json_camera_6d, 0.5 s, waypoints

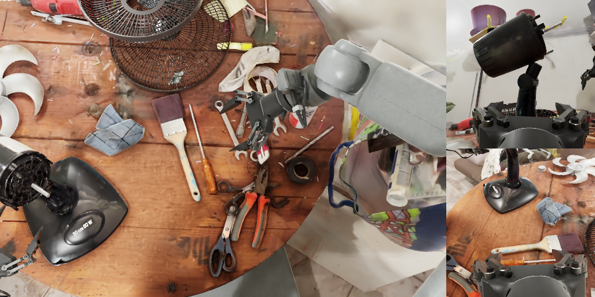R 8 -37 1074, -67 36 65, -24 -93 27, 89. L -414 143 1016, 49 -87 7, 87 49 -3, 89. Camera 1202, 0 -28 -96
{"right": {"position": [0.008, -0.037, 1.074], "rotation": [-0.698, -0.024, -0.716, -0.241, -0.933, 0.267], "gripper": 0.089}, "left": {"position": [-0.414, 0.143, 1.016], "rotation": [0.009, -0.081, -0.997, 0.870, 0.493, -0.032], "gripper": 0.089}}

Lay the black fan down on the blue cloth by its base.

{"right": {"position": [0.008, -0.037, 1.074], "rotation": [-0.699, -0.022, -0.714, -0.242, -0.933, 0.266], "gripper": 0.089}, "left": {"position": [-0.369, 0.060, 1.024], "rotation": [0.023, -0.026, -0.999, 0.853, 0.521, 0.006], "gripper": 0.089}}
